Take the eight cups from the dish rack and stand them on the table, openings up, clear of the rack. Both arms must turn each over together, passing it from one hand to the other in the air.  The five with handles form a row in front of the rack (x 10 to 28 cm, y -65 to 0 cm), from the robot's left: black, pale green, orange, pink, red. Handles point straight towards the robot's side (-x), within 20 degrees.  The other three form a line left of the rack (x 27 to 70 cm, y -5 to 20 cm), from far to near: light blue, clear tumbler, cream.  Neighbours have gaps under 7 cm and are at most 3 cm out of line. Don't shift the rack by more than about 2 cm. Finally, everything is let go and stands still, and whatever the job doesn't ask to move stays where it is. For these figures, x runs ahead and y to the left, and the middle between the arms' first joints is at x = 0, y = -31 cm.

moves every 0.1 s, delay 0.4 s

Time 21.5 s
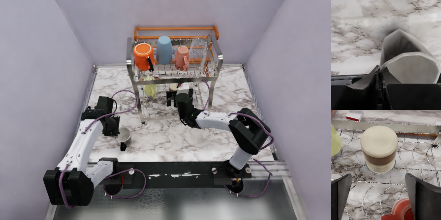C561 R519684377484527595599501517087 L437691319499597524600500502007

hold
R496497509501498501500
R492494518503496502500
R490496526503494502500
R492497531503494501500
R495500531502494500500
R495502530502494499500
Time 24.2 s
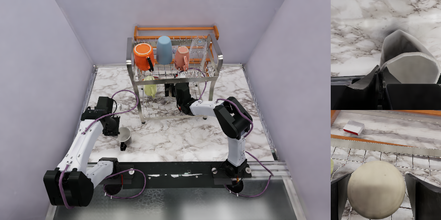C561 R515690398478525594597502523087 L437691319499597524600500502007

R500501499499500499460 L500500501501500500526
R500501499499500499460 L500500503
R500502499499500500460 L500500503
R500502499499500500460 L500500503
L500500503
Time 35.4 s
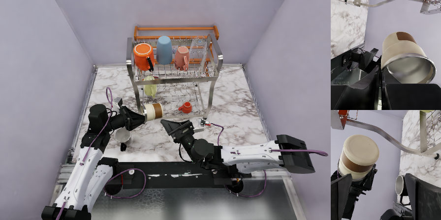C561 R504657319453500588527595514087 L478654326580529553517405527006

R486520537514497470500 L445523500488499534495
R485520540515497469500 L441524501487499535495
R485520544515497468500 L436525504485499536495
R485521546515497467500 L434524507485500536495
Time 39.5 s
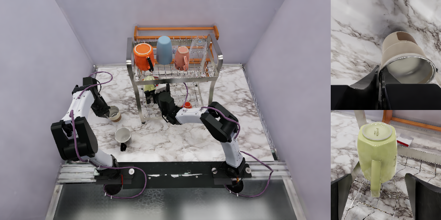C561 R485684385458509590591501542087 L418693348490598518580497560006

R495505524497506498500 L496505502
R495504525498504498500 L496505502499500500495
R496503524498503498500 L495504502499500500495
R497503522 L496502502
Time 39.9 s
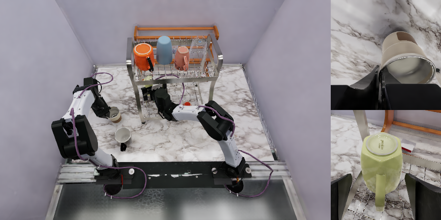C561 R480683391460509591592501540087 L418695347490598515580499560006

R497504519499502499500 L496500502
R498505513 L496499503
R499505508 L496498503
R501504504 L496498503
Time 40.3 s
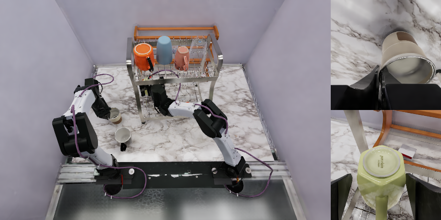C561 R477683399463510592593501537087 L418698347491599512580500560006

R502501503 L496498503
R502499502 L497498503
R502499502 L498498503
R501499502 L499498503
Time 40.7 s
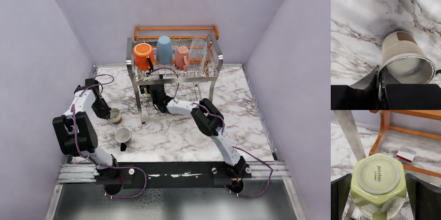C561 R477684402464511593593501536087 L418698347491599512580500560006

L499498503
L499498503
L499498503
L499498502
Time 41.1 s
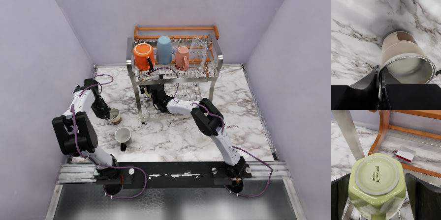C561 R477684402465511593593500536087 L417698347491599512580500560006

L500498502
L500498502
L500498502
L500498502
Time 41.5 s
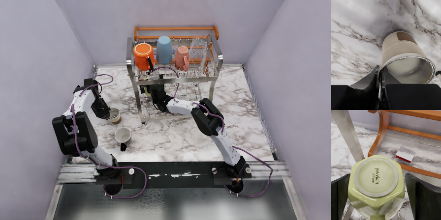C561 R477684402465511593593500536087 L417698347491599512580500560006

L500498501
L500498501
L500498501
L500498501
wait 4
R500500499500500501460 L500500500500500500531
R500500499500500501460 L500500500500500500531
R500500499500500501460 L500500500500500500527
R500500499500500501460
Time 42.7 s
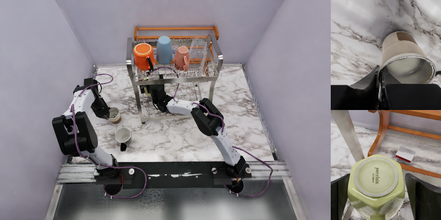C561 R477684402465511593593500536087 L417697347491599513580500560006

R500500500500500501460
R500500500500500501460
hold
R500499499 L501499498
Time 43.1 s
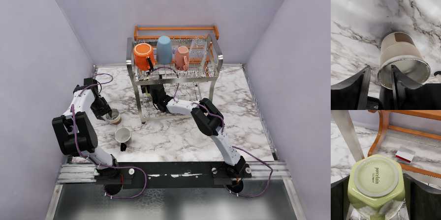C561 R477684402465511593593500536075 L417697348491599513580499560036

R500498500502500501490 L501496497499500499500
R500477501507500506490 L502489495498500499500
R499457501512500511490 L502482493497500499500
R501450500515500513490 L503472493498501499500
R502445500517499515490 L505466492498502498500
R514437492518498519490 L510458491502506498500
R526429485519497522490 L514453490506510498500
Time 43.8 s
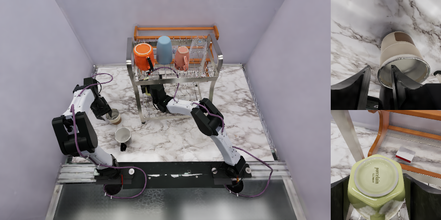C561 R477684402465510593593501536075 L417695348491599513580500560036

R542425473518496526490 L521457489511515498500
R553422465516496528490 L524463490514519498500
R556423459515497534490 L531467491518523499500
R553423454516498539490 L535470492520526499500
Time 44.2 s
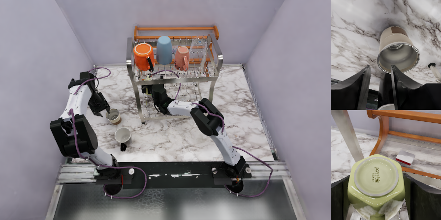C561 R479683401462501593593505538075 L417684349491598517581498558036

R544425449514498543490 L540473492523529499500
R538428446512497546490 L542473494526531499500
R533427447509498546490 L544475494528533500500
R530426447506498545490 L546476494529534500500
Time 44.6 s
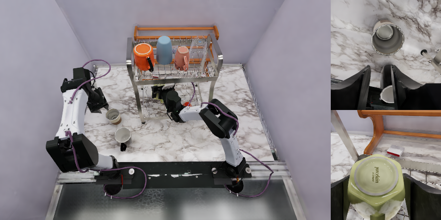C561 R497682390463495593591517538075 L423670346494593537590489542036

R523430448503498541490 L547478494530534501500
R520435451500498538490 L548479495531534501500
R517438455498498537490 L548480494531534501500
R516444457496498536490 L548479494532534501500
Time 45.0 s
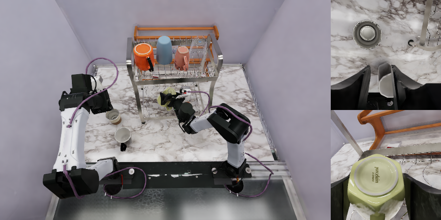C561 R507680375464489593583541537075 L435660341506579561598483511036

R514450458494497534490 L548479494532534501500
R513456459493497532490 L548478493533534501500
R512459460492497531490 L548478491533534501500
R511461462491497530490 L548478490534534501500
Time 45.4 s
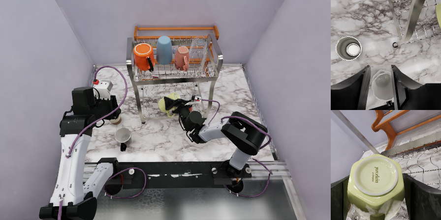C561 R511669361466485593569564535075 L447653336526558577596487477036

R510462463490496529490 L549478488535534501500
R510463464490496529490 L548478486535534501500
R510466465489496528490 L548477484535534501500
R509470465488496526490 L547476482536533501500
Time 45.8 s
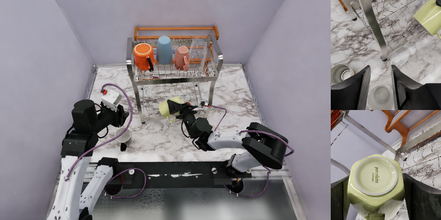C561 R513661348466486593550581531075 L460647331550533580584501447036

R509472466488496524490 L546478480536533501500
R510473466488496523490 L545481478536532501500
R510476468488496522490 L541484479533529500500
R510477470489496520490 L539487479530528500500
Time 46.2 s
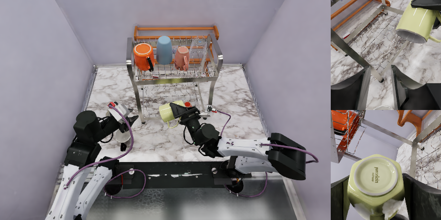C561 R514653337464488593529593524075 L472642325573511567564522426036

R508480477492496516490 L530492484522521499500
R506482483495497513490 L522497490514514500500
R505484491497498510490 L514502496507508500500
R504485495499499509490 L509504499503505501500
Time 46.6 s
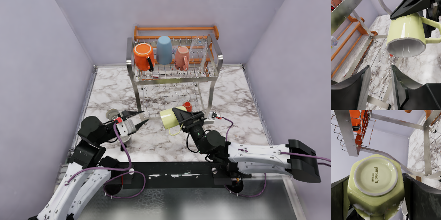C561 R515648326460492591513598514075 L484638319590495544541546421036

R505483497500500508490 L507507501501503501500
R505482497500500509490 L506509502500503501500
R505482497500500509490 L506509502499503501500
R505481497500500509490 L506509502499503501500
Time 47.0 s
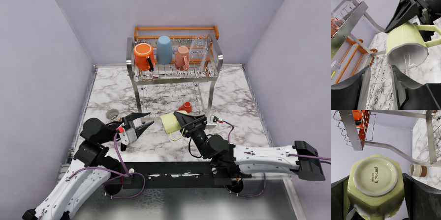C561 R515648322458495590509599510075 L488635316594490533533555424036

R505483497500500508490 L505509502
R504485499501500506490 L503507501
R501489500501500504490 L502503499
R500493500
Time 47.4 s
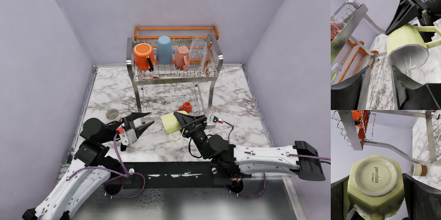C561 R515647322458494590507599510075 L489635316594490532532556423036

R499493500
R499494500
R499495500
R499496500
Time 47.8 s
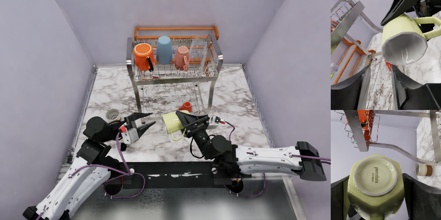C561 R517645322458493591503599510075 L490637316595491531531555422036

R499498500
hold
R499502500
R499502500
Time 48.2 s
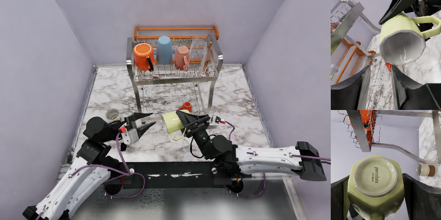C561 R517643322459491591501599510075 L490637316595490530530555422036

R499502500
R499502500
R499502500
R499502500
R499502500
hold
L504492504502497499507
L508484509504495498508
L515481511504495498506
L519478515504494497500
L520478515504495497500
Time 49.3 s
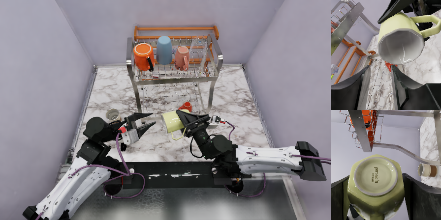C561 R516643322459491591501599510075 L490637316595490530530555423037

L519479513505496496500
L515482513504497496500
L514484512504497496500
L510485509504498497500
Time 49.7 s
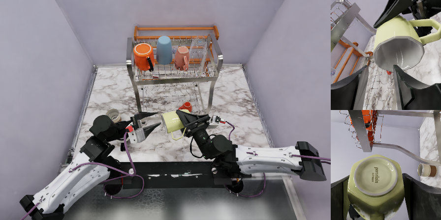C561 R516643322459491591501599510075 L497638317595493530529555422043

L508486506503499497500
L503484505503499497500
L501482504504499496500
L500480503504499496500
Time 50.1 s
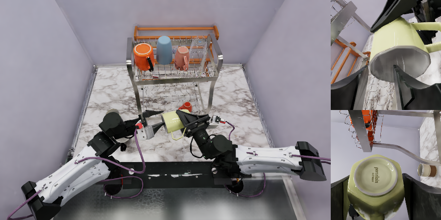C561 R516643322459491591501599510075 L502640320595495530528554421043

L500479502504499496500
L500480502504499496500
L500480502504499496500
L500482502504499496500
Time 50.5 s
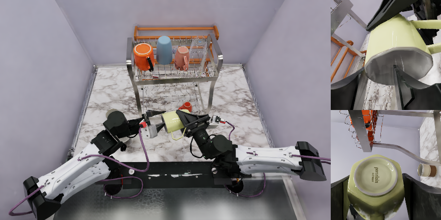C561 R516643322459491591501599510075 L503642321595497530527554420043

L500487502503499497500
L500494501
hold
hold
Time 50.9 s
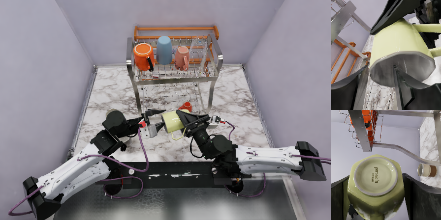C561 R516643322459491591501599510075 L503638321595494531529555422043

hold
hold
L500501500499500500464
L500502500499500501464
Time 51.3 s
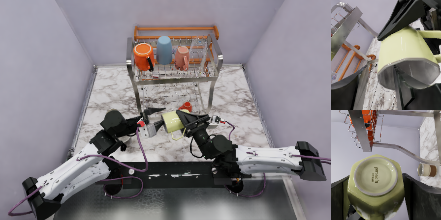C561 R516643322458491590501599510075 L503636321595491531531556423043

L500501500499500500475
hold
hold
hold
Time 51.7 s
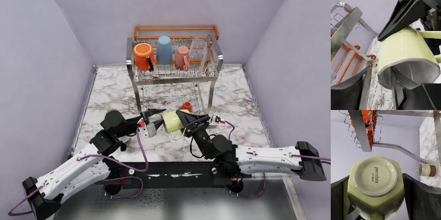C561 R516643322458491590501599510075 L503636321595491531530557423009

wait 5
R500509501499501496514 L498486499504500496492
R500519502498502493513 L497471497509500493492
R502520503498503492513 L497472497508500493492
R504522503498504492500 L497471497509501493493
R510522497498506492500 L497470497509501493493
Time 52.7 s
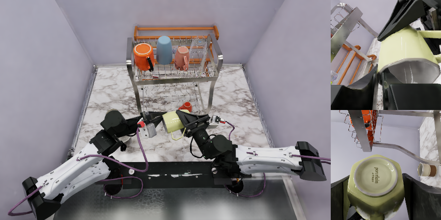C561 R516643322458491590501599510075 L503636321595491531530557424009

R515522491499507492500 L497471497509501494493
R520523480499507491500 L496474497509500497493
R525526475500507490500 L495478498508500500493
R527531470501504488500 L489488499505499509493
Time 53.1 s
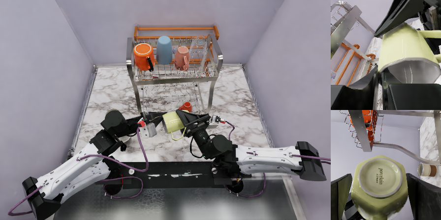C561 R516643322459491591501599510087 L503637321595492532530555423008

R526536469501502485500 L482499499503498517493
R521536475502500484500 L479507500502498525493
R515532480503499483500 L478515500501499530493
R509529487505499483500 L480525499499501535493
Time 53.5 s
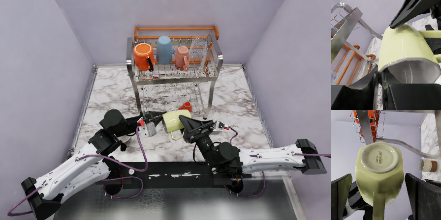C561 R520642312457490590499599510087 L503635321595494531529556422008

R504528489507497482500 L481534501497502538493
R500527490508497481500 L479540502496502541493
R498526492509496482500 L477542502495503542493
R496526492510496481500 L475541501495505543493
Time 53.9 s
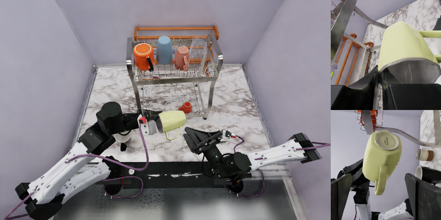C561 R525644303452490587501599511087 L498635321593518533517559421008

R494525493510496481500 L474540499494506543493
R492525492511495481500 L473541499492508544493
R490525492511494481500 L472542499491509544493
R489522491512493482500 L470543501489509544493
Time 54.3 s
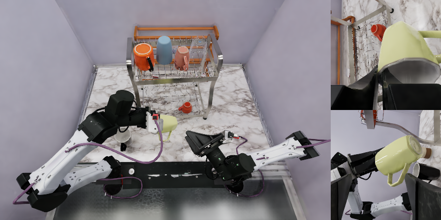C561 R526644301448489585505599516087 L493646324578555531496553415008

R489519491512493483500 L469544501488510544493
R489516491512493484500 L469552504486510542493
R489515492513493484500 L470559506483510541493
R490513493512494486500 L477562506486509530493
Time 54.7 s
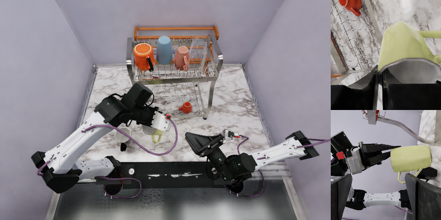C561 R525643299444487582509597521087 L489657326550584520474537411008

R491511494511495487500 L484560505489507520493
R492511496509496489500 L485542496492505511493
R495510498506498491500 L483530489492504508493
R496512500505499492500 L483518488493503506493
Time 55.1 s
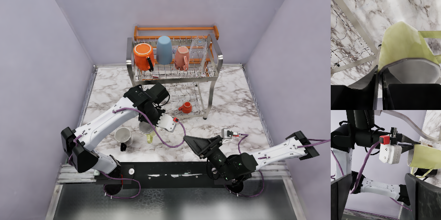C561 R523642297438483576510595530087 L485675331515599505460511409008

R496515500504500491500 L483512487493503506493
R495517500504500490500 L483510487493504506493
R496517500504501490500 L483509487493504506493
R496518500504501490500 L482509486493504506493
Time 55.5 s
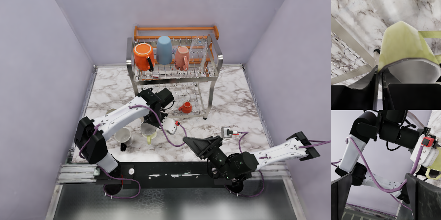C561 R523640296436480574509594533087 L485684332511599503458507410008

R496518500504501490500 L482509486493503506493
R496517500503501491500 L484507487493503506493
R496516500502500492500 L488502489495502504493
R497513500501500494500 L493499492496502503493
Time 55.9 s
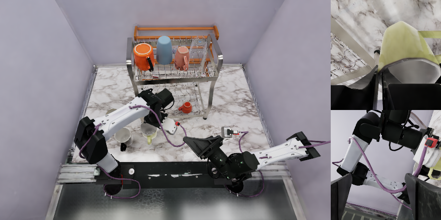C561 R523640296435480573510593534087 L485685333511599503457507410008

R498510500501500496500 L495499494497501502493
R499507499 L497499496
R500504500 L499499498
R500502500
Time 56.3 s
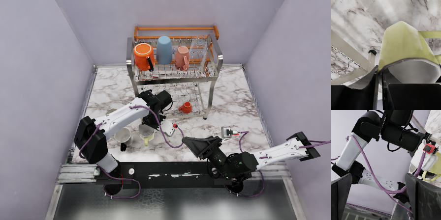C561 R522642297435482573516592536087 L482687330506600498455501411008

L502499500
L502499500
L502499500
hold
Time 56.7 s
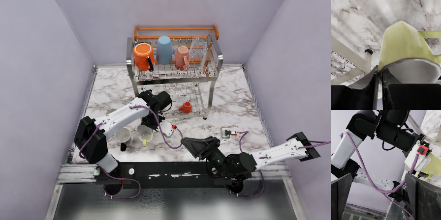C561 R522644296434483573518591537087 L481687329505600496454499411008

hold
hold
hold
hold
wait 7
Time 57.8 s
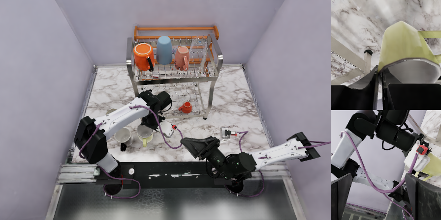C561 R522644296434483573517591537087 L481687329505600496454499411008

L503503501501501499493
L504507502501503499493
L505511502501504499493
L506515502501506499493
L505518500501507499493
L503520498500508500493
L502516498499506501493
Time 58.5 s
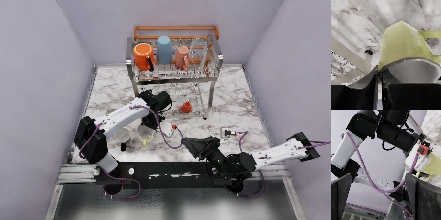C561 R522644296434483573517591537087 L482687330506600497454500411008

L501511498499505501493
L501509498499504501493
L501509498499504501493
L501509498499504501493
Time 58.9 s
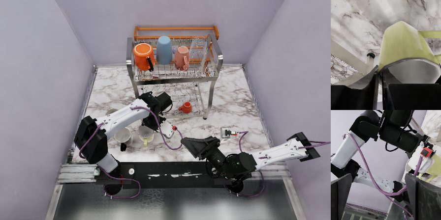C561 R522644296434483573517591537087 L482690330506600497452501412008

L501509498499504501493
L501509498499504501493
L500508498499503501493
L499506499
L500504500
hold
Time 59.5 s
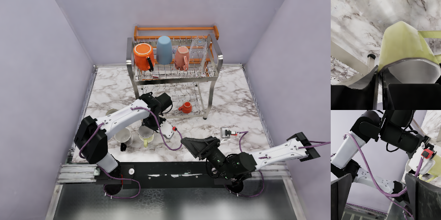C561 R522644296434483573517591537087 L483690330507600497450501413008

hold
hold
hold
L499500499500500500529
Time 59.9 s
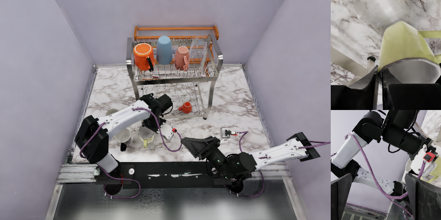C561 R522644296434483573517591537087 L483692329506600496449500414008

L499500499500500500529
L499500499500500500526
hold
hold
hold
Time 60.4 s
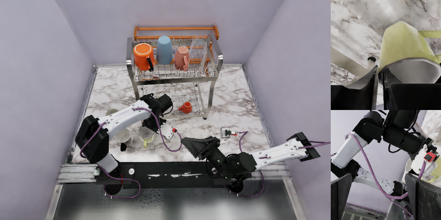C561 R522644296434483573517591537087 L483692329506600496449500414034

hold
L499497500
L499494500
L499487499
